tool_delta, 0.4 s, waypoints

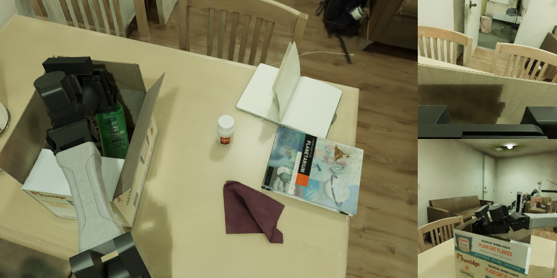R -247 618 514, 14 29 95, 98 -14 -10, 27. Camera 814, 0 85 52, 100 0 0

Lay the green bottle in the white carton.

R464502510496492497473
